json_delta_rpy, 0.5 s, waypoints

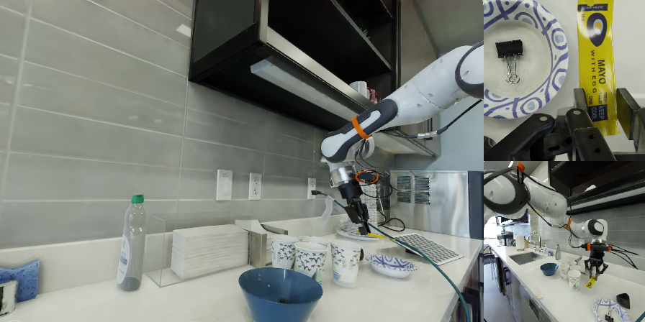R 536 -284 141, -36 -4 -93, -4 100 -3, 24. Camera 221 560 277, 75 -66 9, -67 -74 6

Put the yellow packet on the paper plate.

{"arm": {"position": {"x": -18.1, "y": -95.9, "z": -83.0}, "rotation": {"roll": 0.8, "pitch": 0.6, "yaw": 5.6}, "grip": 0.00}}
